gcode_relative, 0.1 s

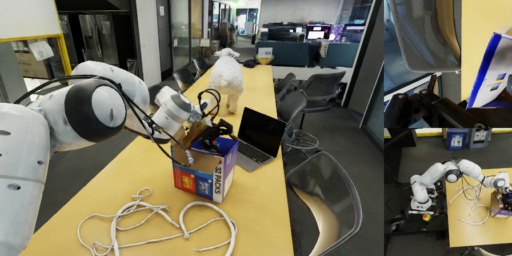R 783 -173 237, 18 -75 -63, 3 65 -76, 88. Camera -7 -272 706, 85 27 -44, 30 -95 -1

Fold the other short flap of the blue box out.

G91 G1 X0.1 Y-0.5 Z-0.6 A-0.1 B0.0 C0.0 S87.9
